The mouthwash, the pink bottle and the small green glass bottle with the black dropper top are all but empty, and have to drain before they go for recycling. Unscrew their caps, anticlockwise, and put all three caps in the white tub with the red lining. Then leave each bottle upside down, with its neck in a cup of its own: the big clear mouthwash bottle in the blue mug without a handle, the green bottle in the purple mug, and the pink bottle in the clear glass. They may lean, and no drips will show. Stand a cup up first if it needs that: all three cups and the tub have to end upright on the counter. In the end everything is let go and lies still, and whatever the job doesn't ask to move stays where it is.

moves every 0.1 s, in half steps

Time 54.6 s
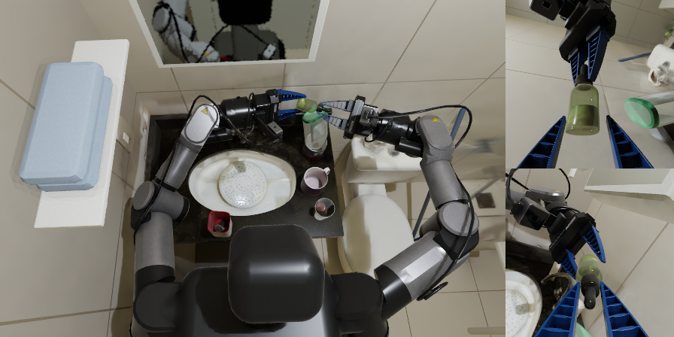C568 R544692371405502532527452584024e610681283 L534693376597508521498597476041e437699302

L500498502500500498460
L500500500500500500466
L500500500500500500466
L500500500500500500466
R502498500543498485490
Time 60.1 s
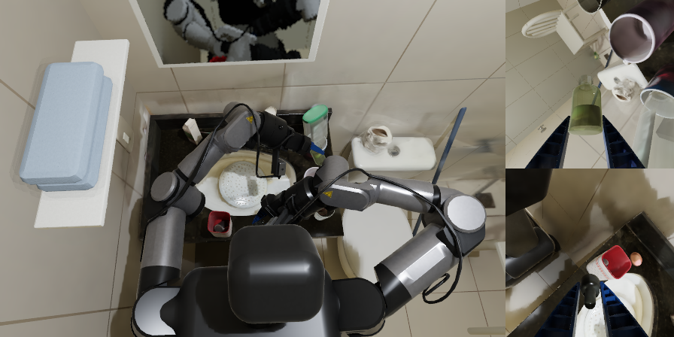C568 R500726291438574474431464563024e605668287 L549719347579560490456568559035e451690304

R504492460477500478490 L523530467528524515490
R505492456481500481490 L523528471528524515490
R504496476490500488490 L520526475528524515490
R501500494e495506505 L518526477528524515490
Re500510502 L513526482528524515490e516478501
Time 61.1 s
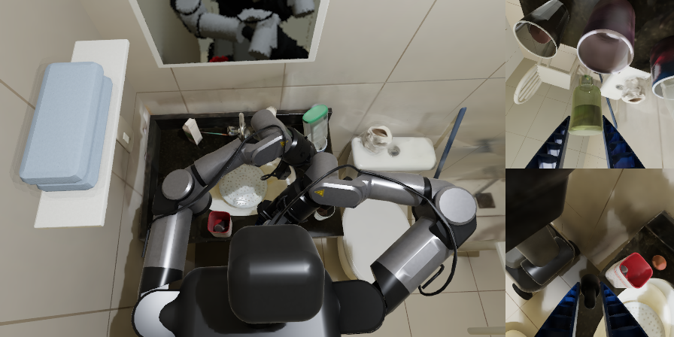C568 R500725285446577466428479566024e601666291 L555730339561579496476523594035e457684304

L500514498521516509490
L503514494521516509490
L500514498521514509490
L502512498525518510490
L502510500519514507490
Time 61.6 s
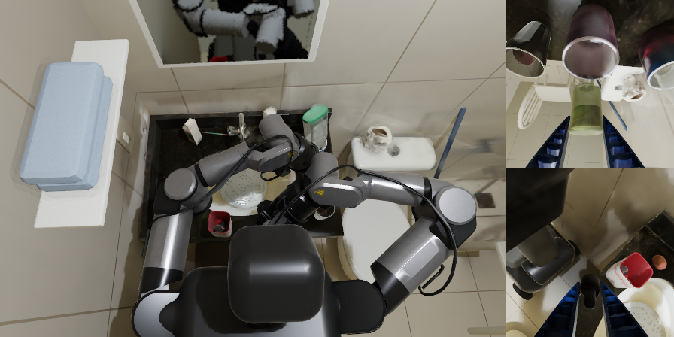C568 R500725285447577466428479566024e601667291 L555733339554584504489503599035e458682304

L502506500510506504490
Le498490502
Le498490502
hold
hold
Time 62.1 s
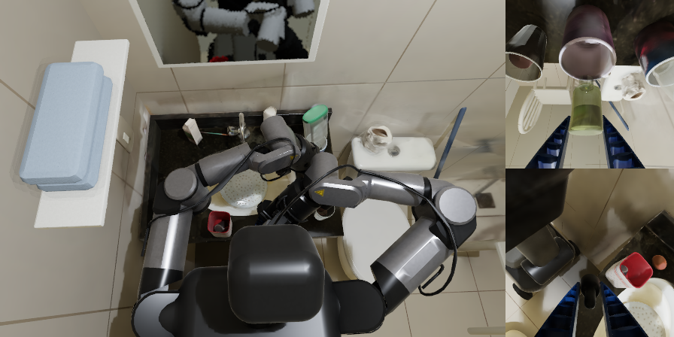C568 R500725285446577466428479566024e601667291 L555733339553585505490500599035e458681304

hold
hold
hold
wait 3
L500526502
L500552502
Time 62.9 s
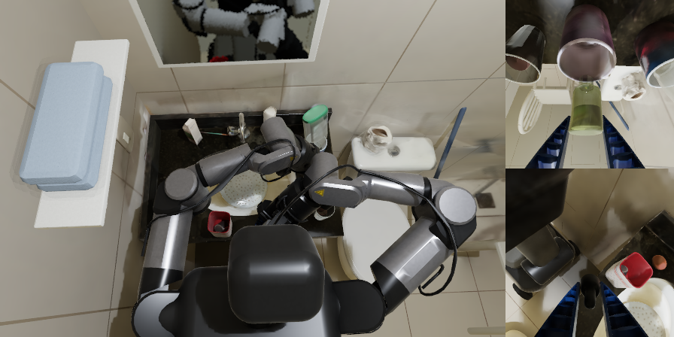C568 R500725285446577466428479566024e601667291 L555736339553584506490500600035e458683304

L498570502
L498568500
L498566502
L498562502
L498546502
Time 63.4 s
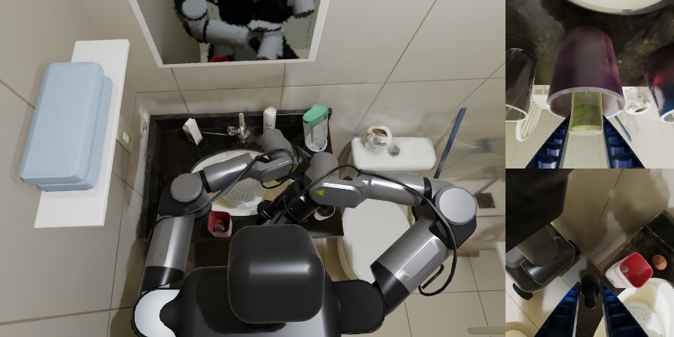C568 R500725285446577466428479566024e601667291 L555752339553584505490500600035e459691303

L498532502
L500524502
L500524500
L498516500500500500514
L498508502500500500509
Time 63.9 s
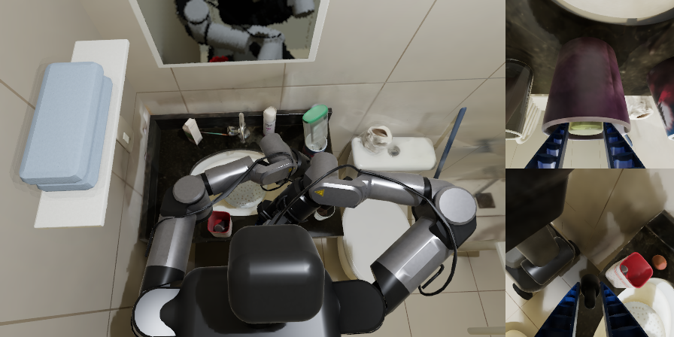C568 R500725285446577466428479566024e601667291 L555757339554584505491500600039e459693302

L498502502500500500507
L496504501
L496504501
L496504501
L498474500
L498444500
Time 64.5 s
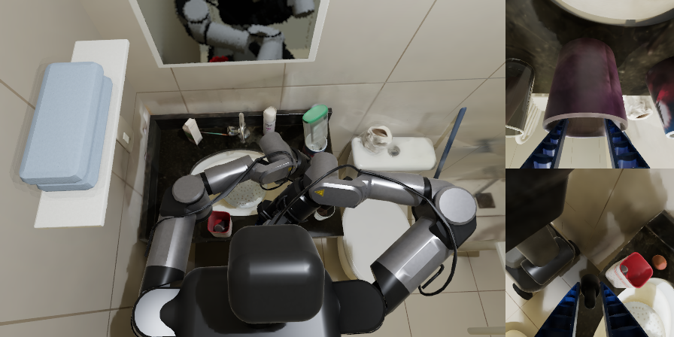C568 R500725285446577466428479566024e601667291 L555754339553585505490501600042e459692303

L504448503
L487464508492502497500
L466466513480502497500
L458462524482498497500e487480504
L460464522486498496500
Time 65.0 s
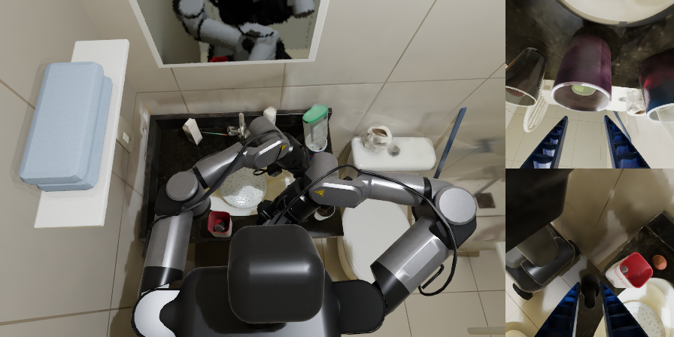C568 R500725285446577466428479566024e601667291 L548745342554584495492511599042e457688304

L461470518490498496500
L463472518493498495500
L465474515495498493500
L465476515495496493500
L468478511495498493509
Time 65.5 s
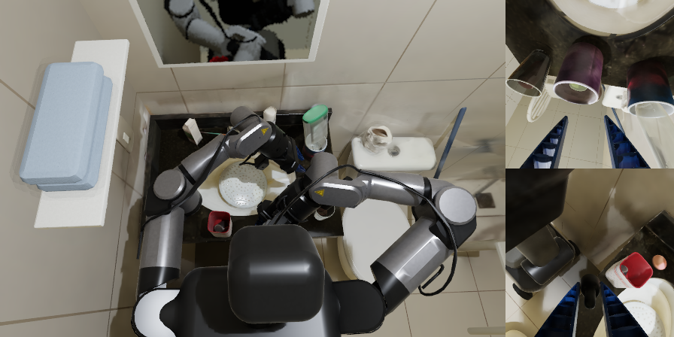C568 R500725285446577466428479566024e601667291 L539739345558581491491518598044e450686304

L472478512495498493509
L474478510497496491509
L474480510499496492505
L478482509500496490507
L483480507500496490505
